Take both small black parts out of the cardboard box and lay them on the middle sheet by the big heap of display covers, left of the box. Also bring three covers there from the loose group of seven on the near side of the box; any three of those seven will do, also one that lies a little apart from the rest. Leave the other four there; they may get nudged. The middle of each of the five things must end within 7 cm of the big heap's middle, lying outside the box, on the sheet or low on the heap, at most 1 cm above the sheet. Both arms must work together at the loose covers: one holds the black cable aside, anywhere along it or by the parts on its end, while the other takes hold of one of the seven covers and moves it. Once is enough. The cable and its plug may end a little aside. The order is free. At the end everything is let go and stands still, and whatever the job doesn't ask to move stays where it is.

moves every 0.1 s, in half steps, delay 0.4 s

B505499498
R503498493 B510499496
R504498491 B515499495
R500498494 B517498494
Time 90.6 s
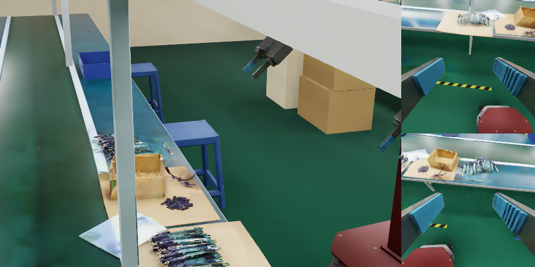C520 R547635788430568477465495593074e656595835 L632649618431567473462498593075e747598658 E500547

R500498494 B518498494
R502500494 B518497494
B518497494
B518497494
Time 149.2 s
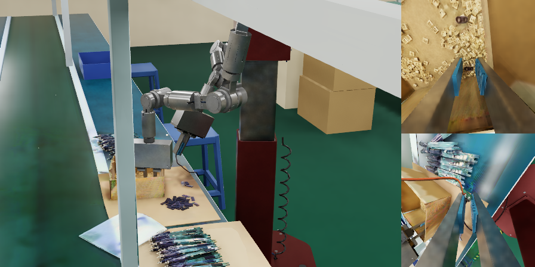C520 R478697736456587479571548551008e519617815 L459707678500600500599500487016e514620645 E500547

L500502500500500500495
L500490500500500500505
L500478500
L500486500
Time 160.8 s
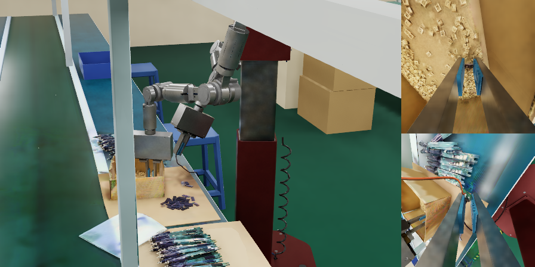C520 R478697736456587479571548551008e519617815 L459704692500600501599501485013e508616651 E500547

L519446446e531518475
L519448440e531516475
L523450437498498500500e531514475
L523456443e528512479
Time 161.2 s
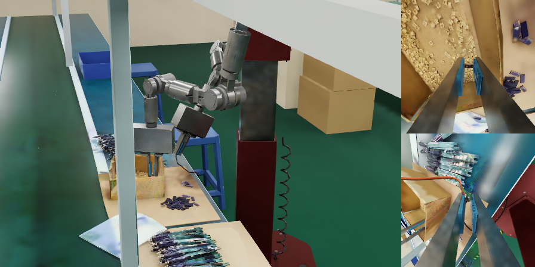C520 R478697736456587479571548551008e519617815 L461694685500600502599500484013e513619647 E500547

L519468454498498500500e522510483
L511482472e514506490
L506494490e506502496
hold
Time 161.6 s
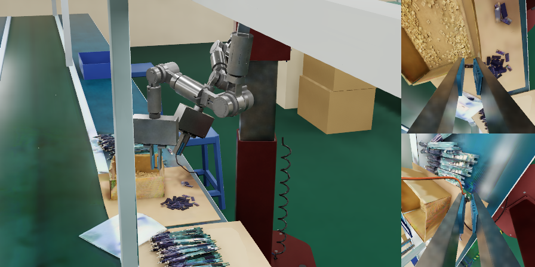C520 R478697736456587479571548551008e519617815 L465683672500600501599500484013e519622643 E500547

hold
hold
hold
L502516492e510504496
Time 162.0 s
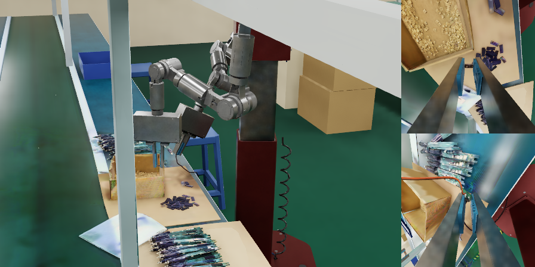C520 R478697736456587479571548551008e519617815 L467681669500600501599500485013e522623641 E500547

L511552466e532510481
L522588435502498500500e553514465
L532602413e565514458
L536590411498500500500e559510465
L528560433e541504475
L511524474e516502490
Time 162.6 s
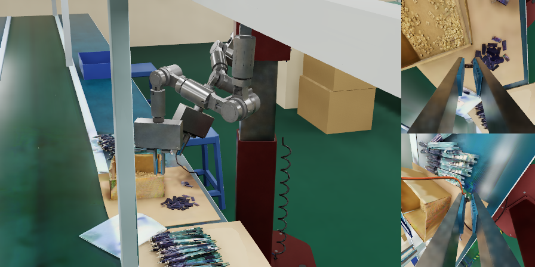C520 R478697736456587479571548551008e519617815 L469691661500600501599501485013e527624637 E500547

L500504496
L498500500
hold
hold
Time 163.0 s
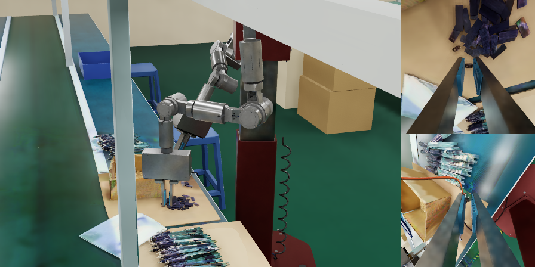C520 R478697736456587479571548551008e519617815 L475704647500600500599500486013e536626632 E500547

hold
R498500488500490500500 L500506502
R493500476500480500500 L500512502
R493500474500480500500 L500512500
R493500474500480500500 L500510500
R493498472500478500500 L500512502
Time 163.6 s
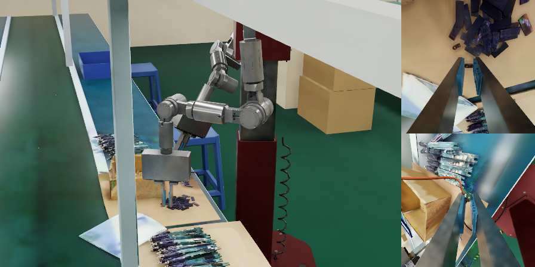C520 R478697735457587477570548553008e518617815 L475705647500600500599500486013e537626632 E500547

R493498474498478500500 L498512502
R493500474498478500500 L498506500500500500514
R493500472500476500500 L500502500500500500509
R493500474500478500500
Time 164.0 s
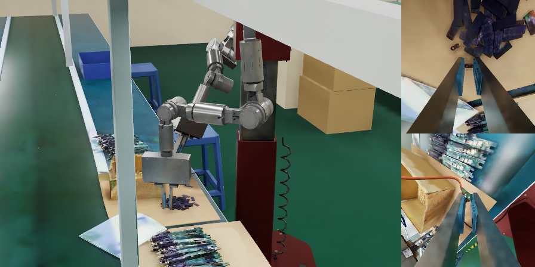C520 R476697730461587471560548563008e514614814 L475707647500600500599500486013e536626632 E500547

R495500476500482500500 L504490500
R497502478500484500500 L506478500
R498500480500486500500 L508474500
R498500480500486500500 L508474500
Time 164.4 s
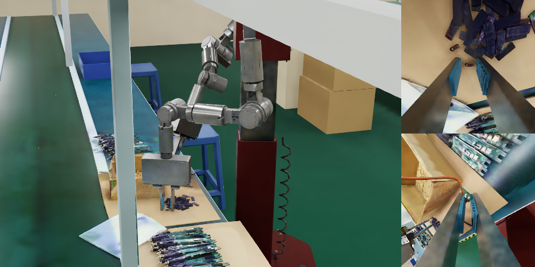C520 R475697724466587465549548573008e509611812 L475708648500600500599500486022e537626632 E500547

R498502484500488500500 L506480500
R500502484500488500500 L510482498
R502504482500486500500 L514478498
R501504478498486500500 L514478498
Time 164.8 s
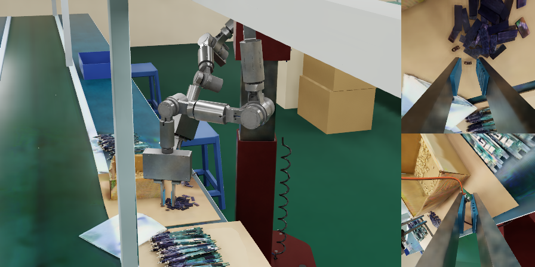C520 R474697720471587461540548578008e506608810 L476702648500600501599501486022e538626632 E500547

R501502478498486500500 L512478500
R502502482500486500500 L514480500
R501504478500484500500 L506490500
R499506474500482500500
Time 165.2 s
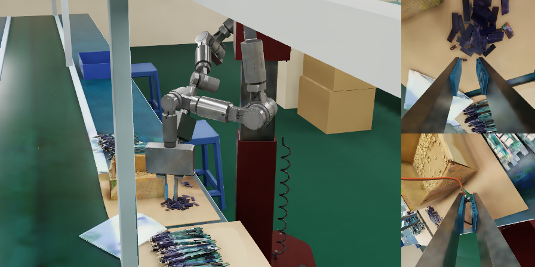C520 R474698716475587458532548582008e504606807 L478698648500600501599501486022e540626631 E500547

R501504470500480500500
R501502478500486500500
R501504478500486500500
R501508476500478500500
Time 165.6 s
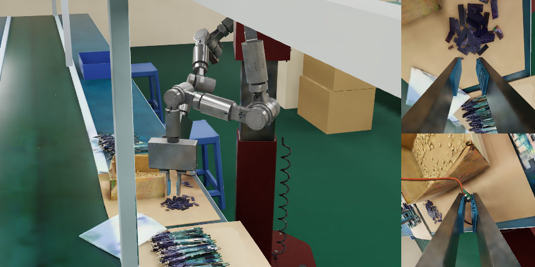C520 R474699712480587456521548585008e503603802 L480695648500600501599501486022e541626631 E500547

R505508476498478498500
R504502484498492498520
R500500496500502498520
R500500500500500500507
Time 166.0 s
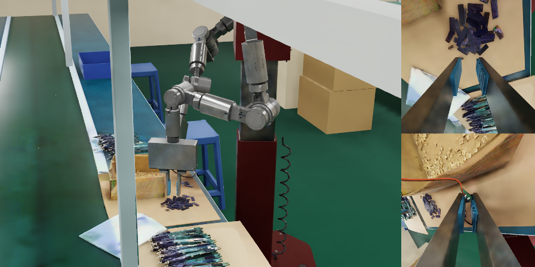C520 R475700707487588454508547588008e502599795 L480695648500600501599501486022e541626631 E500547

Re506508502
Re506508502
hold
hold
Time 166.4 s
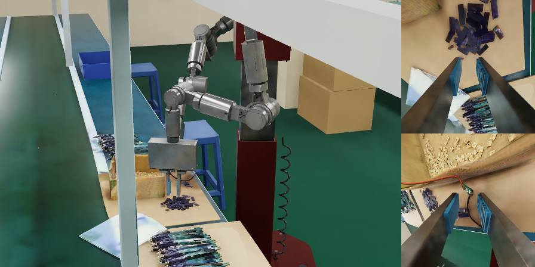C520 R475700705489587453505548588027e502598791 L480695648500600501599501486022e541626631 E500547

hold
R504492506
R506482512
R506480516
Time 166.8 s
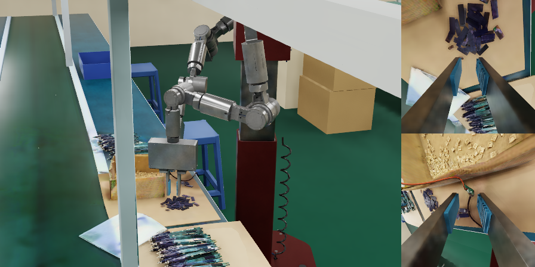C520 R475700705489587452505548587027e502598792 L480695648500600501599501486022e541626631 E500547

R502484514
R504486514
R506484516e499514532
R506486514e503516532
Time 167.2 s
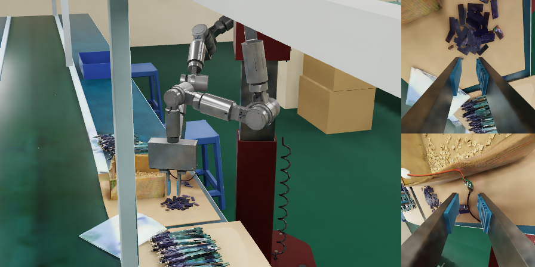C520 R477697707490587452505548587027e500598796 L480695648500600501599501486022e541626631 E500547

R506488514
R506488512
R504490512
R502492512
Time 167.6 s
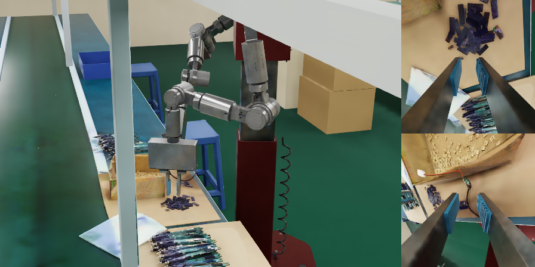C520 R477694710489587452504548587027e498598802 L480695648500600501599501486022e541626631 E500547

R502492510
R502492508e506512514
R500494504e508514510
R500496504
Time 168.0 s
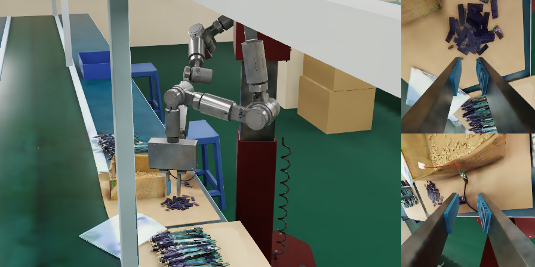C520 R480692712490587453504548588027e498599807 L480695648500600501599501486022e541626631 E500547

R502494506
R502494506
R500496506
R500496506
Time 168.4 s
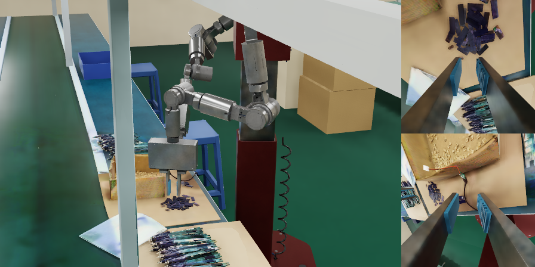C520 R480690713489587453505548588027e498600809 L480695648500600501599501486022e541626631 E500547

R500496506
R500496506
R500496506
R502496506e508510510
